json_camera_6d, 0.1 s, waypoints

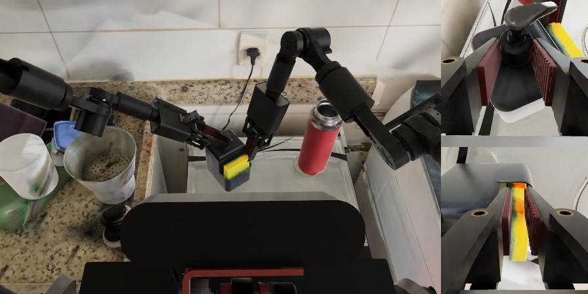R 82 20 1126, -21 70 69, 58 66 -49, 11. L -1 -21 1116, 76 27 60, 20 77 -60, 28. Camera 941, -2 -63 -78
{"right": {"position": [0.082, 0.020, 1.126], "rotation": [0.789, -0.293, 0.541, 0.577, 0.656, -0.486], "gripper": 0.011}, "left": {"position": [-0.001, -0.021, 1.116], "rotation": [0.626, -0.571, -0.531, 0.195, 0.774, -0.602], "gripper": 0.028}}

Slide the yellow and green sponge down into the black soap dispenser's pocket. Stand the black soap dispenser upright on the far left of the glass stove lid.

{"right": {"position": [0.083, 0.020, 1.126], "rotation": [0.788, -0.292, 0.541, 0.579, 0.649, -0.493], "gripper": 0.028}, "left": {"position": [-0.004, -0.019, 1.119], "rotation": [0.641, -0.564, -0.521, 0.200, 0.778, -0.595], "gripper": 0.000}}
